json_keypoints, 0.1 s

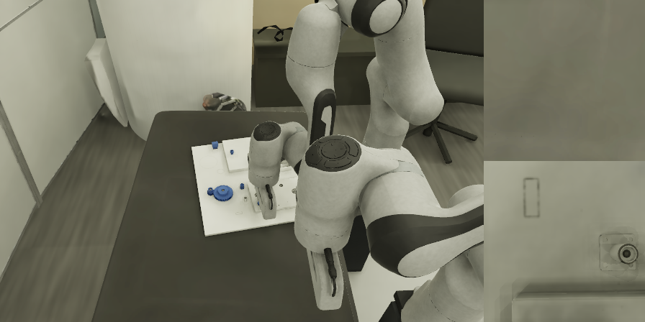R 376 -134 27, 1 0 -100, 14 -99 0, 21. L 318 245 304, -6 3 -100, -1 -100 -3, 77. Camera 469 584 919, -3 -71 -71, -100 4 0
{"right": {"points": [375.0, -133.4, 146.7, 373.6, -113.6, 26.6, 379.1, -153.8, 26.8]}, "left": {"points": [325.2, 242.2, 423.6, 317.5, 196.7, 302.5, 318.9, 294.1, 305.1]}}

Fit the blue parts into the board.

{"right": {"points": [383.3, -150.7, 189.7, 380.6, -131.6, 69.5, 387.1, -171.8, 69.9]}}
